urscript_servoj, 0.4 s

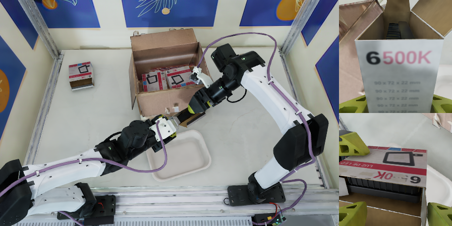R joints 22 90 88 -76 -39 -12, 251 -95 237, -9 65 -76, 59 -58 -56, 50. L joints -60 66 34 10 -9 19, 214 -5 194, 60 -70 -39, -80 -49 -35, 37. Camera -175 18 942, 51 -3 -86, -7 -100 -1
servoj([0.3777, 1.5762, 1.5413, -1.3293, -0.6787, -0.2129]) # right
rq_move(118) # right
servoj([-1.0391, 1.1516, 0.5891, 0.1724, -0.1591, 0.3403]) # left
rq_move(153) # left

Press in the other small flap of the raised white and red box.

servoj([0.4833, 1.5033, 1.4680, -1.2044, -0.6339, -0.0627]) # right
servoj([-1.0406, 1.1510, 0.5875, 0.1736, -0.1641, 0.3374]) # left
rq_move(184) # left
